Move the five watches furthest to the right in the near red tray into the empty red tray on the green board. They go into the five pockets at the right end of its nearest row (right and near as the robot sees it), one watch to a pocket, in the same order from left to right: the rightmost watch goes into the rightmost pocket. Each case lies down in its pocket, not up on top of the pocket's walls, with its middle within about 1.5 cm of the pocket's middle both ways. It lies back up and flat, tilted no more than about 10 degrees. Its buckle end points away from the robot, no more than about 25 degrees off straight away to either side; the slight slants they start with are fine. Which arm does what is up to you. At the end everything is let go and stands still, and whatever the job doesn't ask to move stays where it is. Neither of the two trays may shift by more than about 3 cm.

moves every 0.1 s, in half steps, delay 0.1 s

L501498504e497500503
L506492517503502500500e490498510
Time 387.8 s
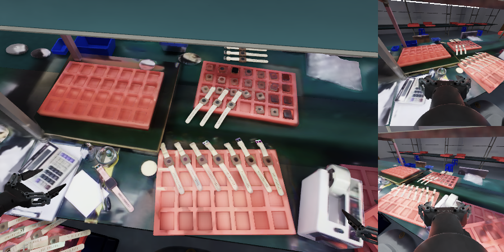C558 R618660286480556580596496526102e597627144 L395666306538561570588498453101e385623165

L511482537508504500500e479496521
L518474555513504499500e469494534
L527468569514504497500e462492547
L538462584517506494500e453488561
L546454598518506493500e447486575
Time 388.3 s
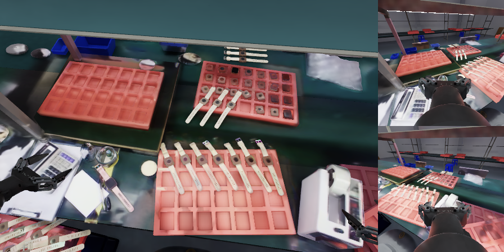C558 R618660286480556580596496526102e597627144 L400660319542553574587501451101e377622174

L555448606520506492500e446484588
L566442612520506489500e446482599
L573440616518502484500e450480612
L583438620518500482500e456478623
L594442620516500479500e464476634
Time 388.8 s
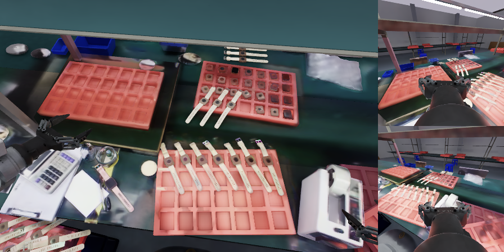C558 R618660286480556580596496526102e597627144 L414646345548535580585502448101e365618195

L602450619510496476500e474476644
L604458616506494475500e487476651
L613470608500492475500e501474654
L614486604494488475500e517476658
L623498592489486475500e532476660
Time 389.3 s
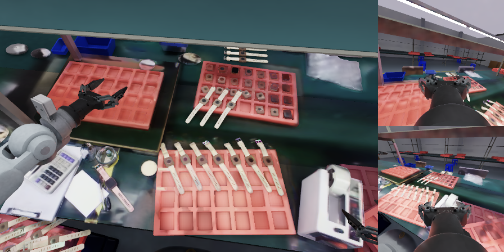C558 R618660286480556580596496526102e597627144 L443632378548516586587484454101e361611236

L624524580483484477500e549474657
L627546565477482480500e565476653
L627570546470480484500e579478647
L626588524466480489500e593480636
L624604500463480494500e604482625
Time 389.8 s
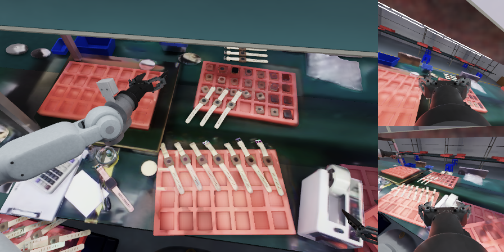C558 R618660286480556580596496526102e597627144 L475642395536526590588460476101e376605275

L616614478460478500500e613486613
L610620452459480504500e619488599
L601622431460480508500e624490585
L585620413459480513500e626492572
L572612394460482517500e623494558
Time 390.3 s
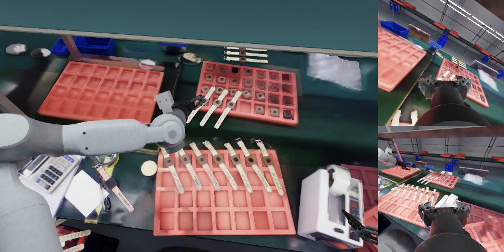C558 R618660286480556580596496526102e597627144 L502672384518558580591459510101e405602301

L557598387465482518500e619494546
L546590378466484520500e613496534
L531576381470486521500e605498523
L522562386473488521500e595500516
L513550394477490520500e583500510
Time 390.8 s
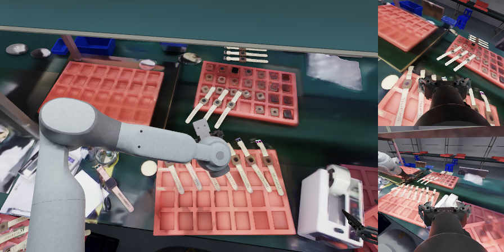C558 R618660286480556580596496526102e597627144 L514696354495581559592482533101e434601311

L507536411482490518500e569500504
L503526426486492514500e555502502
L502518448490496510500e540500500
L500512469493498507500e523500500
L500504489e510500499
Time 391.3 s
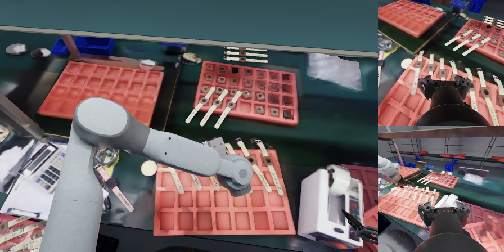C558 R618660286480556580596496526102e597627144 L515703335481586547591498541101e448601312

hold
hold
hold
hold
L497510506500500500460
L496518513500500500460
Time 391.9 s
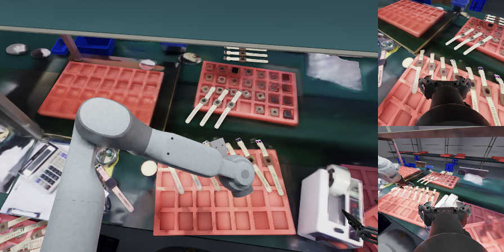C558 R618660286480556580596496526102e597627144 L515704334480587545591500541097e449602312

L491524517500498500460e482546504
L491524520501498499473e477558506
L491526514500498500485
L496522516500500500494
L496520513e489532500
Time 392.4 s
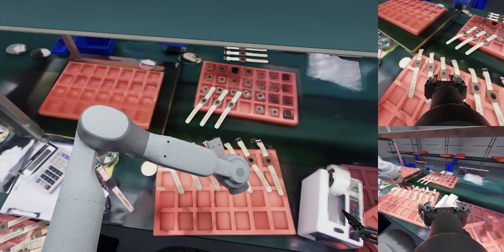C558 R618660286480556580596496526102e597627144 L514709337479587545591500542047e447609313

L494516511e487532499
L496512507500500500495
L499506507501500499495
L499504504500500500480
L497502503500500500483
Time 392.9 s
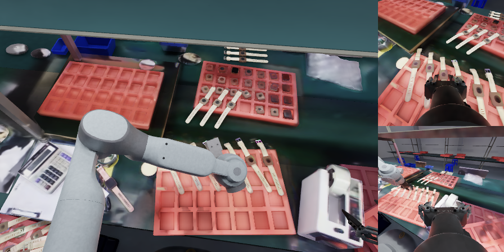C558 R618660286480556580596496526102e597627144 L513713339479587545591500542040e445614313

L499500501500500500488
L500500500500500500489
L500500500500500500489
hold
L499464501
L494428503
L489408511501510499490
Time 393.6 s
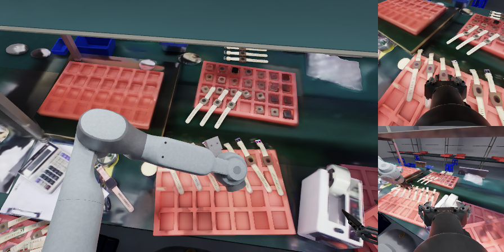C558 R618660286480556580596496526102e597627144 L512711339479587545591500542037e445613313

L480414511501520499490
L467418513500524500490
L463420514500528500490
L459424518501530499490
L456426518501530499490
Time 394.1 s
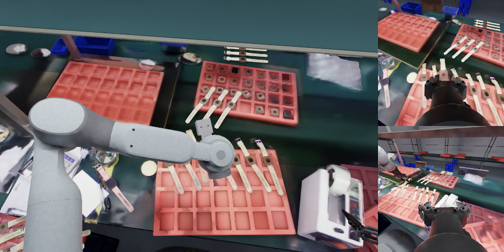C558 R618660286480556580596496526102e597627144 L506690343486587548596500526037e429600310

L455426517501528499490e410448457
L453426518501528499490e412452452
L472456511500516500490
L490486501
L506500497
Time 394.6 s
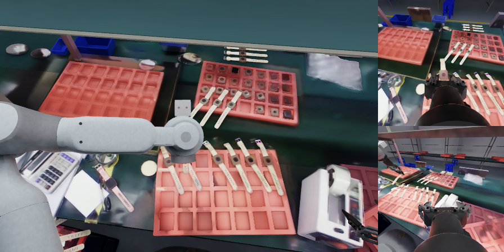C558 R618660286480556580596496526102e597627144 L495673347498587550600500504037e408590301

hold
hold
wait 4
L499498507e497500497
L497498525504502499490e493498496
L491498551507502496490e487496493
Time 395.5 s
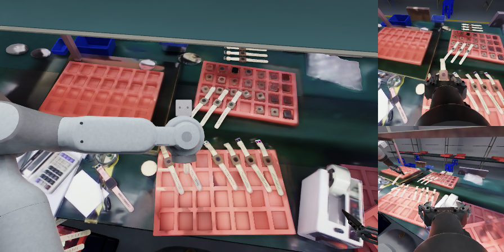C558 R618660286480556580596496526102e597627144 L496673348499586550600499503037e408590301

L479500578510500496490e482492487
L467496600514500494490e477492486
L453496614514500494490e473490482
L435496624516500496490e470490479
L418494633517502497490e469490477
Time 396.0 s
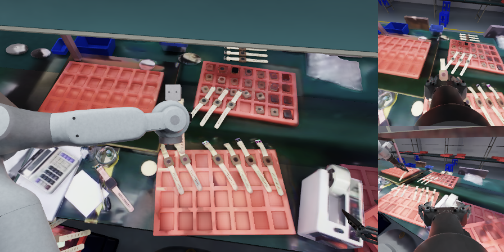C558 R618660286480556580596496526102e597627144 L491672370506580559600494499037e403588298

L398496630514504500490e466490474
L375498624513504501490e465490473
L357502614510504504490e465490470
L339508596506504506490e465492470
L327510579501504507490e465494467
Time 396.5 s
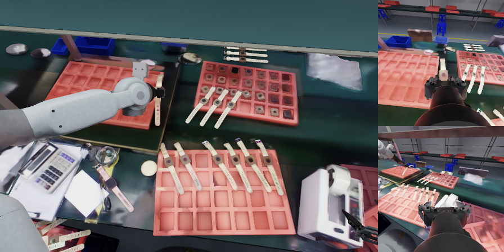C558 R618660286480556580596496526102e597627144 L468672398511574567599494491037e396586292

L313514559499502510490e465496467
L308518536494500508490e468496467
L308522514490498507490e468496467
L308522497490498507490e470498467
L319522480487496507490e472500469
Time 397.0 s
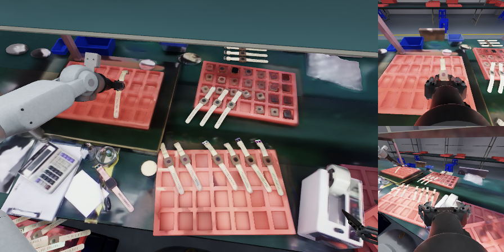C558 R618660286480556580596496526102e597627144 L421677409509578562599499486037e387585283

L332522467484494504490e475502472
L354516461486494503490e479500476
L371512461487494501490e482500479
L398510463490494501490e486500483
L422506470493494501490e489500486
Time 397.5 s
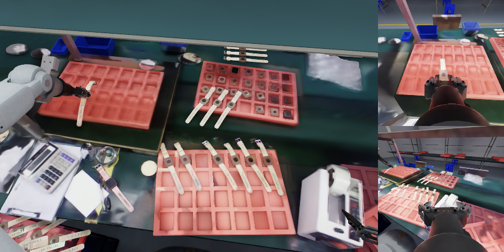C558 R618660286480556580596496526102e597627144 L385683400506585552599500489037e382585277

L455504480496496501490e493500490
L479500493e497500497
L494500497
hold
hold
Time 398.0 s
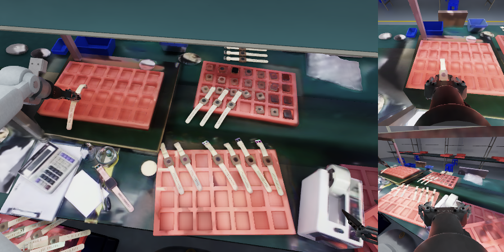C558 R618660286480556580596496526102e597627144 L377683397505586550600500491037e380585275

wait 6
L499510493500504500490
L497518486500508500490
L497524480499508499490
L500518486e513482507
L501522493500506500490e520480517
L501524496499508501490
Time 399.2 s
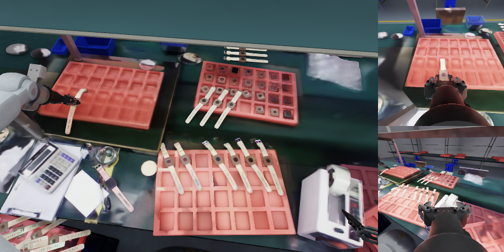C558 R618660286480556580596496526102e597627144 L377687394507586550599499487037e380585275

L499532496500508500490
L497522500500506500490
L499522499e517496520
L499524501500502500490e520496523
L499530499
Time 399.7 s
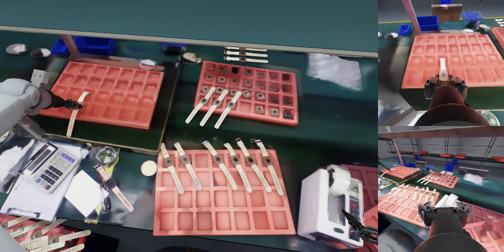C558 R618660286480556580596496526102e597627144 L377693393510586549598499481037e383585278

L497526500
L500518503
L504506504500502500514
L503500503500502500505
L503496503500500500507
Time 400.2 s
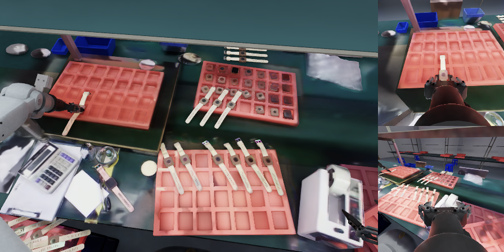C558 R618660286480556580596496526102e597627144 L377698393510587549598500480041e384585281

L500494503e514486509
L499470496e510470496
L499448487
L497442475
L496450462
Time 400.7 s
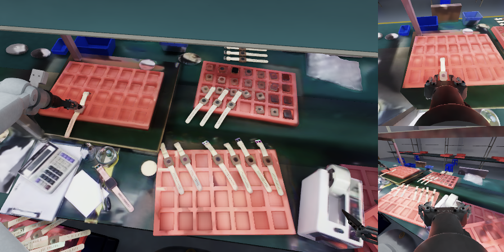C558 R618660286480556580596496526102e597627144 L376690392510586549598500480045e385580279

L497476472
L503496492e507486499
L503506497e511492509
hold
hold
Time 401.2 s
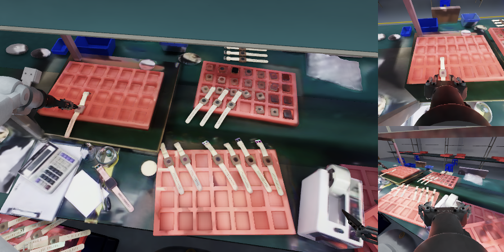C558 R618660286480556580596496526102e597627144 L376686388510587549598500480045e384576274

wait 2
R497500508e506500503
R489500528503498503500e521500516
R474500557506496509500e542500531
R464504581506496511500e562498548
R453510597503494514500e576494565
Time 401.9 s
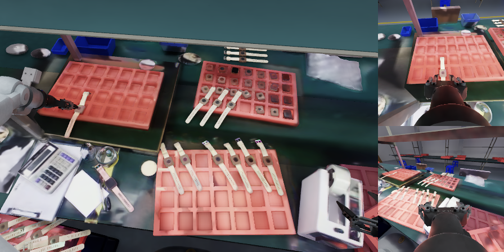C558 R615660294478554581596499527102e603627149 L376686388510587549598500480045e384576275

R440518607499494516500e586488584
R432528610494496514500e589482598
R422542609490496513500e586476612
R418558599484496510500e580470623
R418572585477498506500e570462633
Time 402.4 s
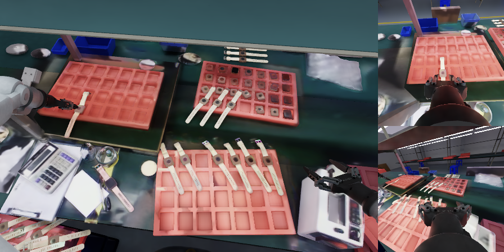C558 R598666321469553579595512530102e623623172 L376686388510587549598500480045e384576275

R423582568473500499500e558454637
R435590548469502491500e543448637
R450596530469502486500e529444632
R466592514470502482500e517444624
R483588500470504479500e505448613
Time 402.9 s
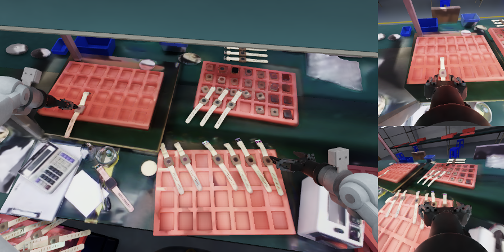C558 R583685335472570566596515525102e635612203 L376686388510587549598500480045e384576275

R500570492476504476500e497448596
R509552492480502477500e493456578
R510538490484502482500e493468558
R510522496492502489500e494482534
R504510496e499492513
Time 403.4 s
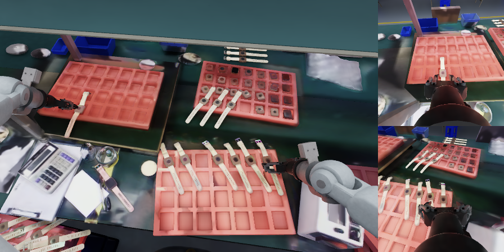C558 R582702333489586550598501520102e635600225 L376686388510587549598500480045e384576275

R503502500
hold
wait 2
L506498506503502500500e500500500
L520494520506502503500e506500506
L542490540510504504500e513498516
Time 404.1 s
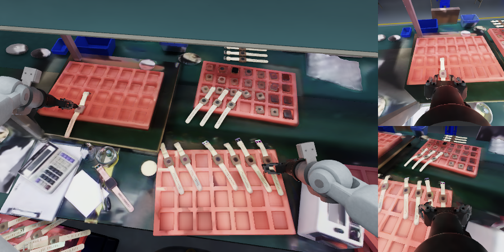C558 R582703333490587549598500519102e635599227 L376685389510586550598501480045e385576275

L573482562516506504500e523498526
L595478578518506504500e530498533
L620474587523506503500e537500540
L644472591525506503500e542502543
L667474585527504501500e548506548
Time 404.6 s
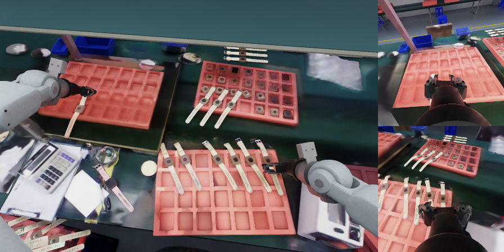C558 R583703333490587549598500519102e635599227 L397680408508577564597509478045e392576283

L688476575527500496500e554510551
L702480559525498492500e561514552
L712488537521496487500e565518554
L716498513517492483500e569524553
L714508488513486482500e571532551
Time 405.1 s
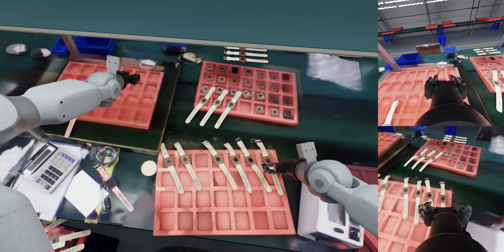C558 R583703333490587549598500519102e635599227 L439674424508561579598509483045e405578294

L709522458506484480500e575536550
L701536430497482477500e578540544
L683548403489478477500e576544540
L669558377483476477500e576546534
L655562355477478480500e573548528
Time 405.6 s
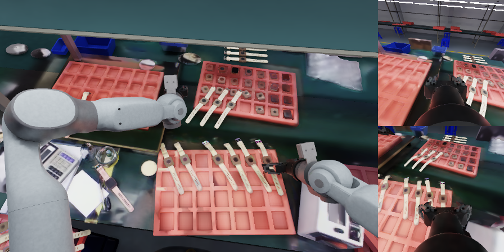C558 R583703333490587549598500519102e635599227 L487680413503557582600492502045e424588306

L638566338472478483500e571548523
L618562326469478486500e568548517
L604556321466482489500e564546513
L585546322465484493500e555542507
L568534333466486494500e549536504
